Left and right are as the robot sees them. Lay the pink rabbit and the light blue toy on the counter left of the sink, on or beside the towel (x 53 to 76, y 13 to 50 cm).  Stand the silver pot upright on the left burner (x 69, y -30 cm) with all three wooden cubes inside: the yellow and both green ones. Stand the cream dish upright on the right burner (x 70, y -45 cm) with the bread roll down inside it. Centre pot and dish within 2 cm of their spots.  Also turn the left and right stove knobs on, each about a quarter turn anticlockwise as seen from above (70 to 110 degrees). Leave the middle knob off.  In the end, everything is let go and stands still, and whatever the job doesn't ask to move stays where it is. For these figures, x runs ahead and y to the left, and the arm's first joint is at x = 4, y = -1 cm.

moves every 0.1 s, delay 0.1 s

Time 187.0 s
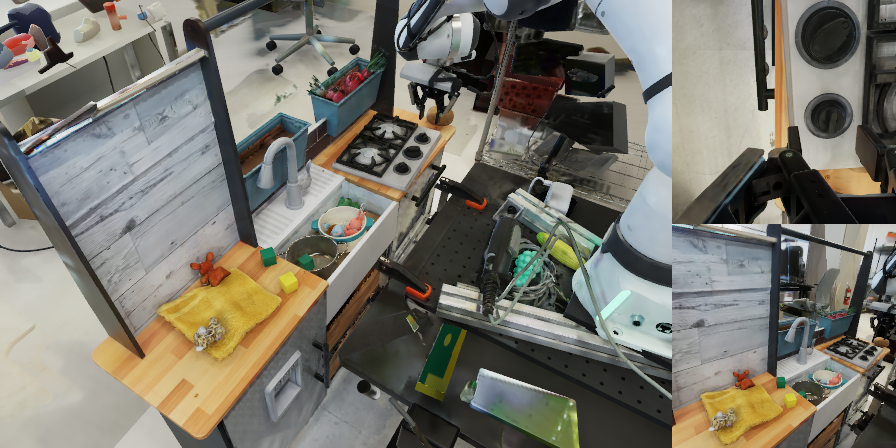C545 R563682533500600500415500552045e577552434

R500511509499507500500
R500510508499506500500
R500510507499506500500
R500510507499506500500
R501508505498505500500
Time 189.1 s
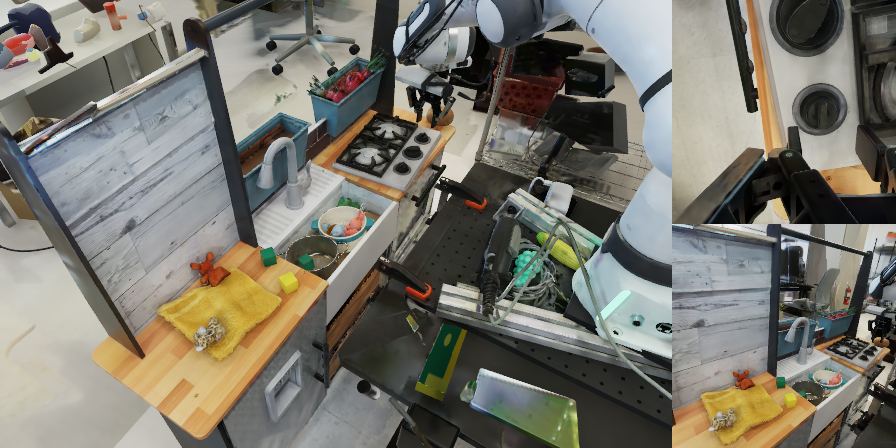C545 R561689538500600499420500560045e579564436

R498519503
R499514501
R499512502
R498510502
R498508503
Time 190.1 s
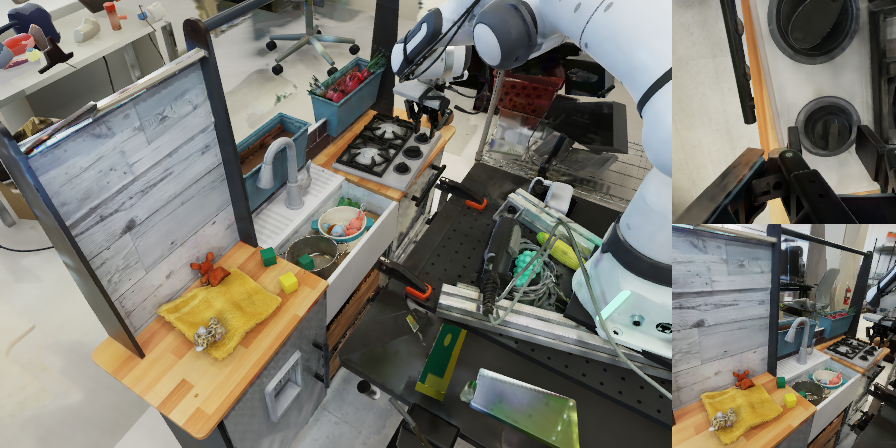C545 R562697537501600498420502560045e579571436

R497502503
R498501503
R498501503
R498501502
R498501502
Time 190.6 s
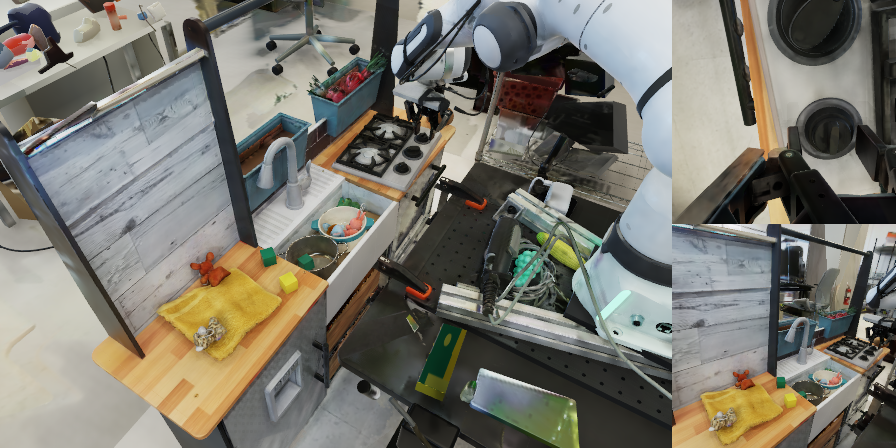C545 R562698537500600498420501560045e579572437

R498501502
hold
hold
hold
hold
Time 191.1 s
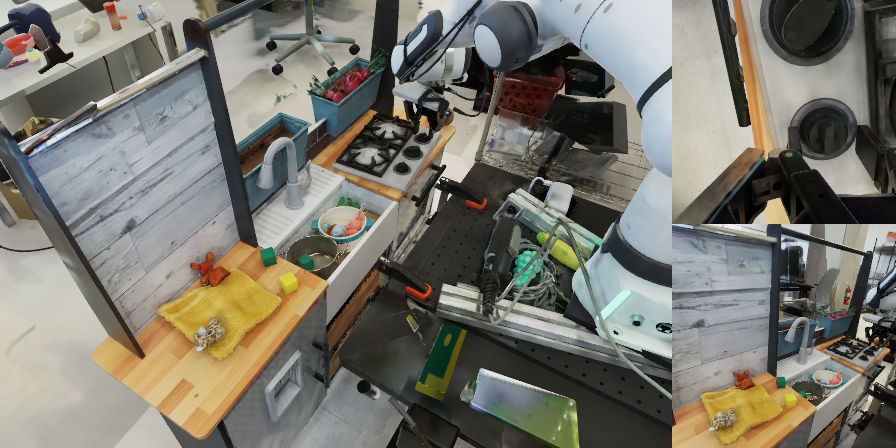C545 R561698538499600499420500560045e580572437

hold
R501500499500500499460
R501500499500500499460
R501500499500500499460
R500500500500500499468
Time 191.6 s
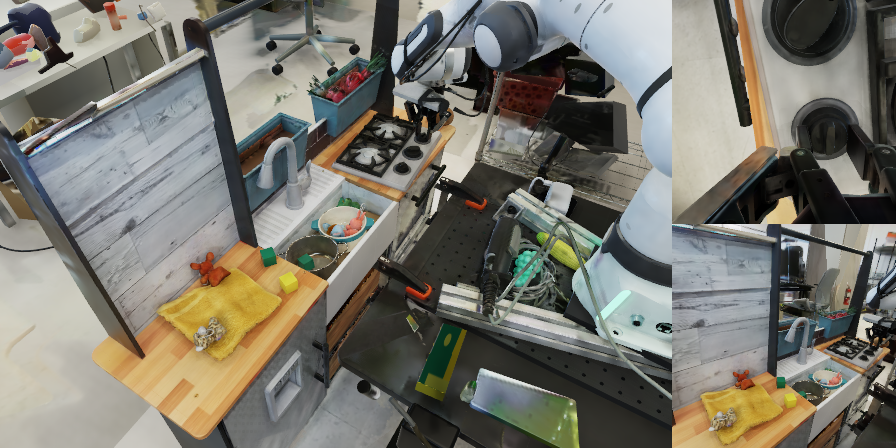C545 R561698538500600499420500560032e580572437

R500500500500500499468
R500500500500500499468
hold
hold
hold
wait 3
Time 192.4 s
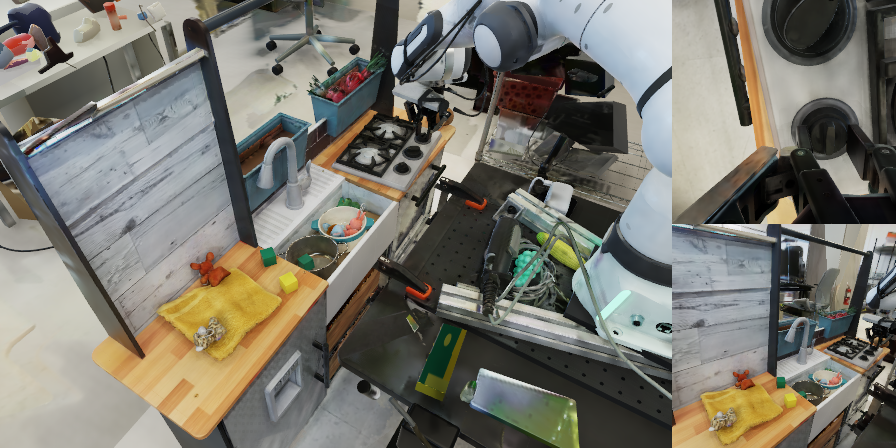C545 R561698538500600499420501560032e580572437

R500500500500489500490
R500500500500477500490
R500500500500456501490
R500500500500440501490
R500500500499430502490
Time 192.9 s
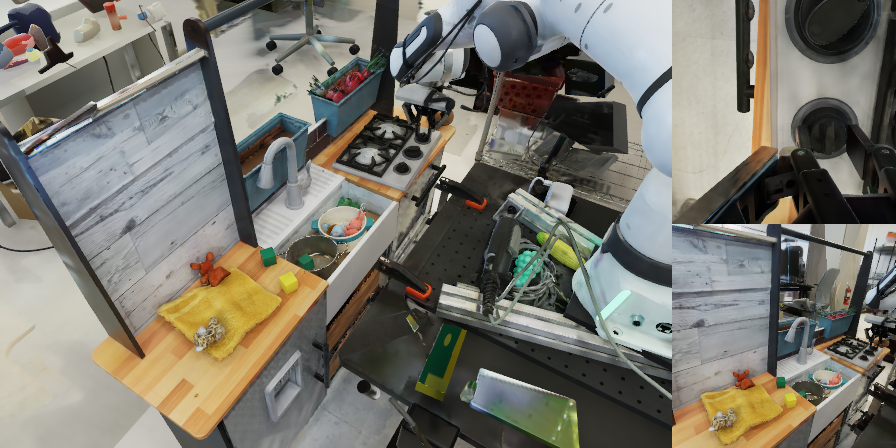C545 R561698538503600500404503529032e580572437

R500500500499426503490
R500501500499424503490
R501501500499423503490
R501501500499434503490
R501501500499445504490
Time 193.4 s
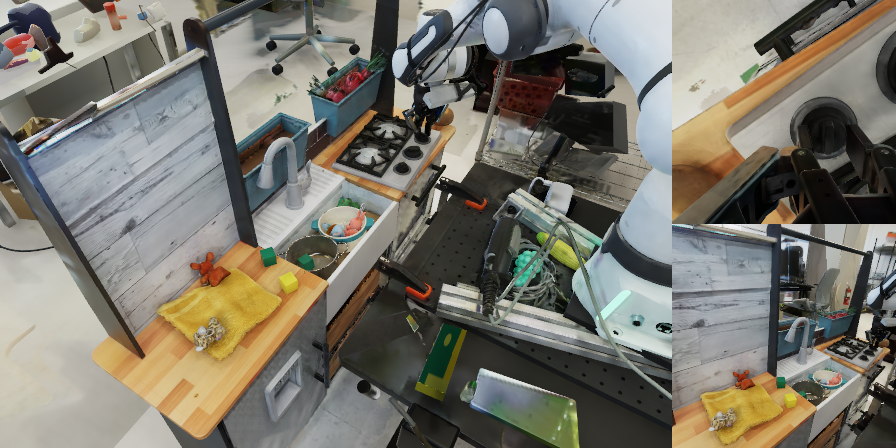C545 R561698537503600500420502440031e584571439

R501501500500465504490
R501501500500480503490
R501501500500490503490
R501501500500494503490
R501501500500495503490
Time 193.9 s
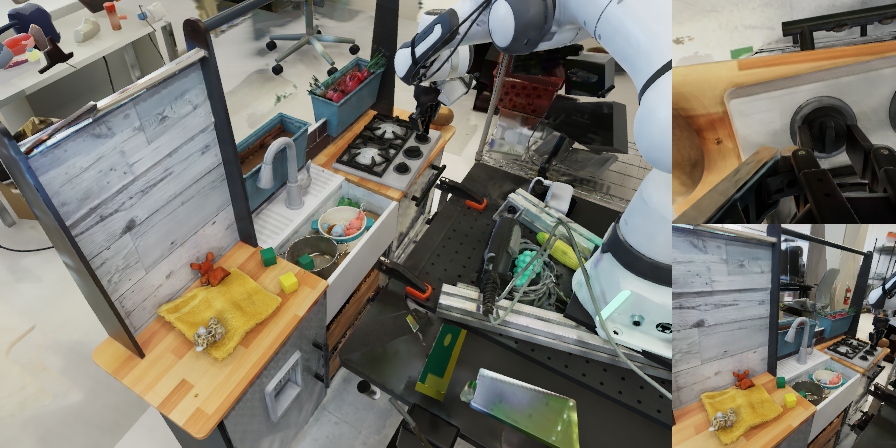C545 R561698537502600499439501421031e586571439

R501501500500496503490
R501501500500497503490
R501501500500497503490
R501501500500497503490
R501501500500497503490
R501501500500497503490
R501501500500497503490
R501501500501497503490
R501501500501497503514
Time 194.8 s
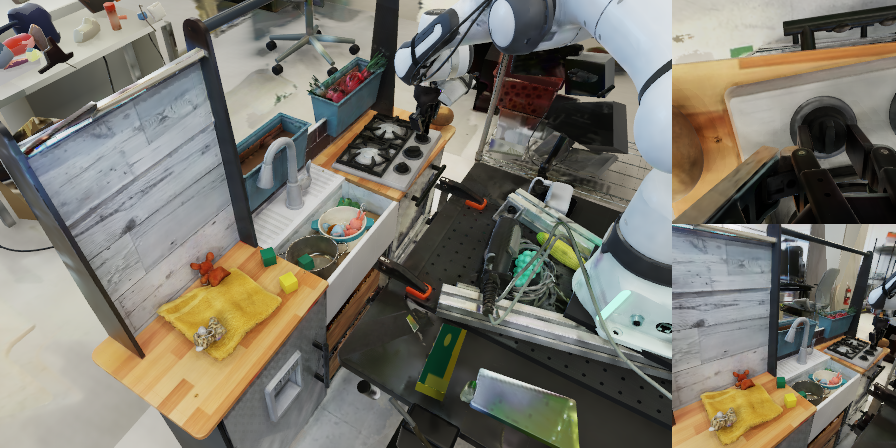C545 R561698537502600499440501420031e587571439

R501501500500497503514
R501501500501497503514
R502501500500497502507
R503499499
R502498499
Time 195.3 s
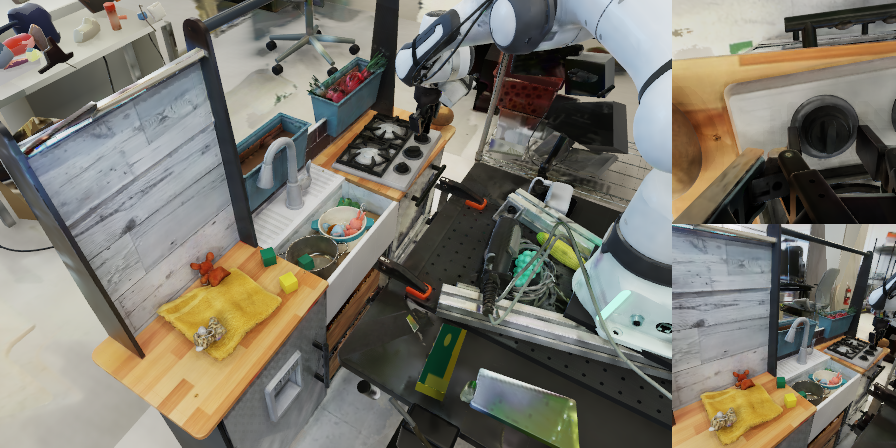C545 R561698538501600500441500419045e587571440

R501498499
R500497499
R499497499
R499497499
R500497499
R501484496
R501471494
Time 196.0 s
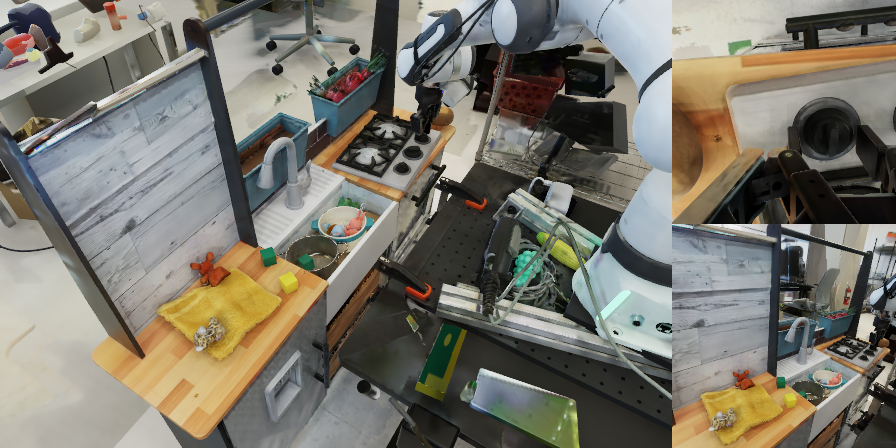C545 R561697538500600500442500419045e587567439

R494468481
R486470469499499500500
R482477461
R480485454499498499500
R480492452
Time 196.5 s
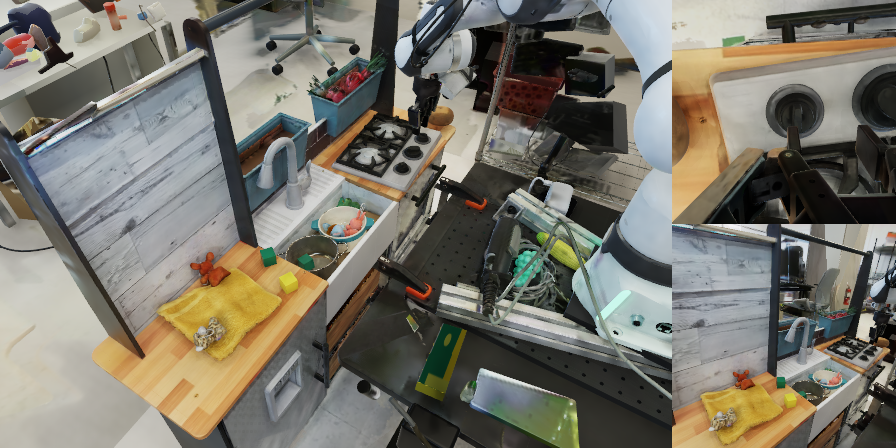C545 R556689531499600500444499417045e585557438

R480495451500499499500
R488496464
R488495465
R487495465500502499500
R483495461
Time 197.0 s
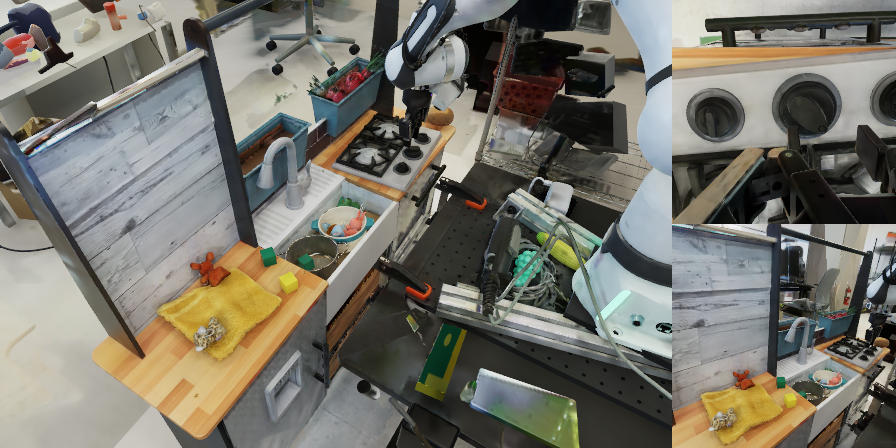C545 R548690515499600499448499415045e580547434

R487495470500502499500
R487498473
R489500477501502499500
R491502481
R496507487501503499500
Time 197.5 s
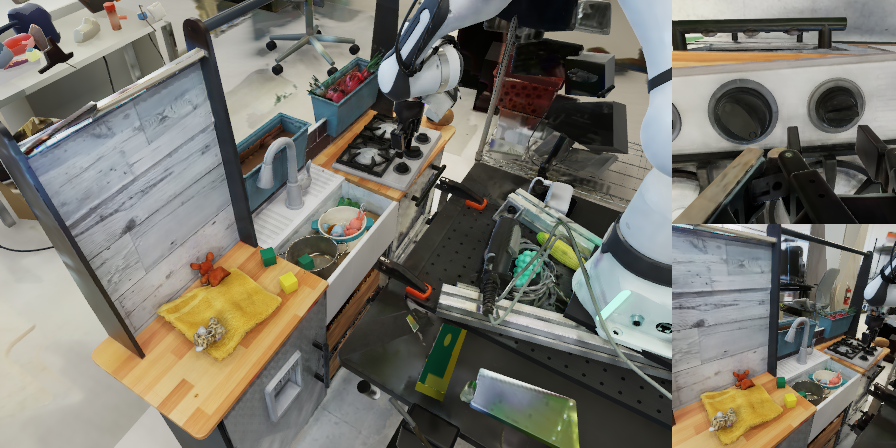C545 R542690504499600499450499414045e577543431

R499510494501503499500
R502509499501504499500
R502510503501504499500
R501512505501504499500
R501513507502504499500
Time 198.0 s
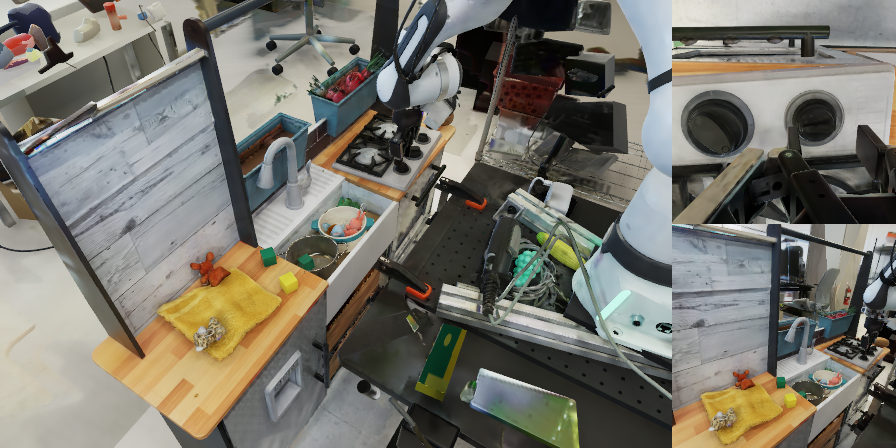C545 R542692501500600498450498413045e576543430

R500515507502504499500
R500516507502504499500
R500517507502503499500
R500514508502503499500
R499511509502503499500
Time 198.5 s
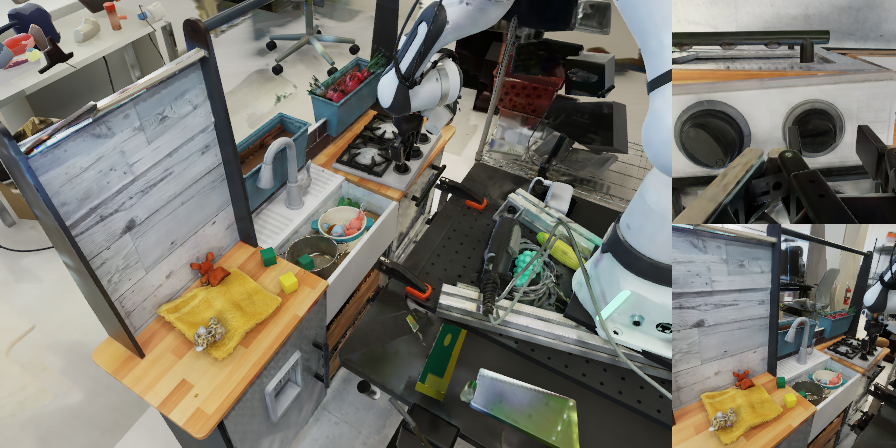C545 R543696500500600498450498414045e576544431

R498508510502503499500
R498507510502503499500
R498506510501503499500
R498506510501503499500
R499506509501503499500
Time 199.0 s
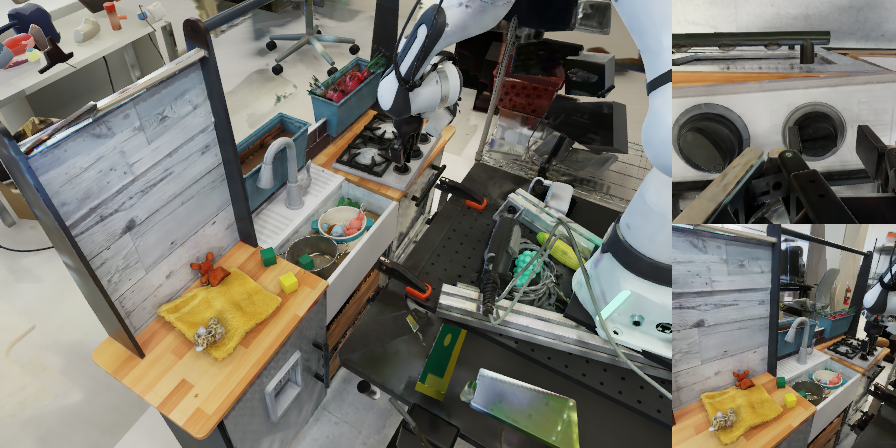C545 R543696500499600499449499414045e576545431

R500506507
R501504504
R501502502
hold
R501498499
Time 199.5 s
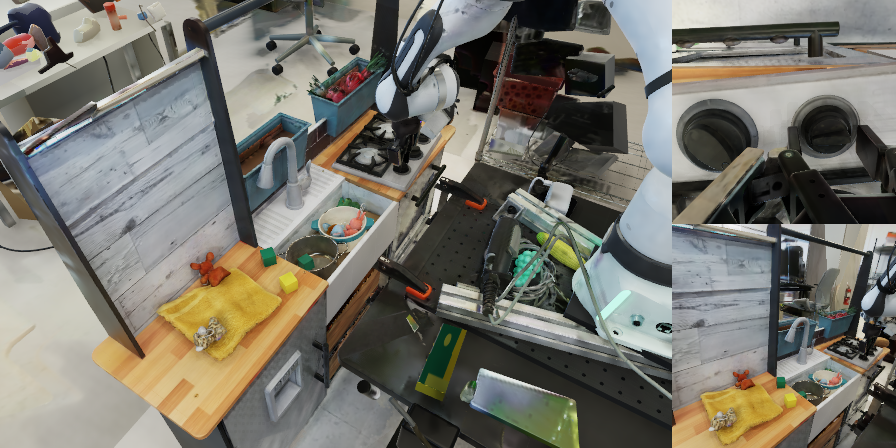C545 R542698503500600500447500415045e575548431

R501498498
R502498498
R501498498
R501498498
R500498499
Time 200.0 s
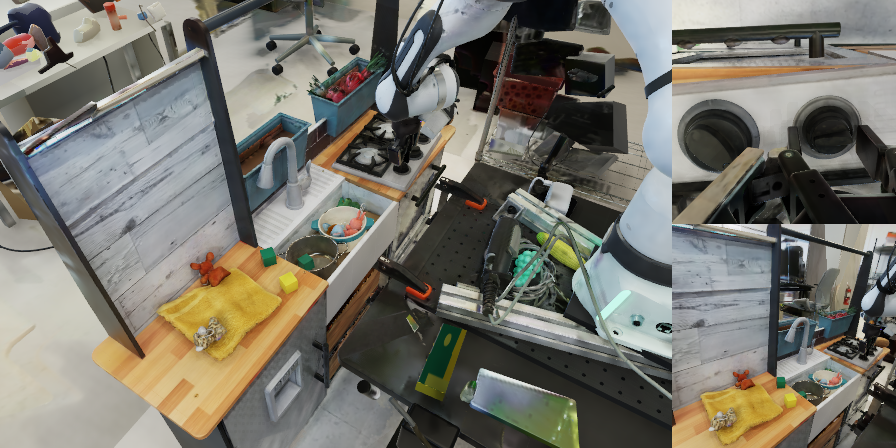C545 R543698502501600500447500415045e575548431

R500498499
R500498499
R500498499500500500460
R500498499500500500460
R500498499500500500460
R501498500500500500466
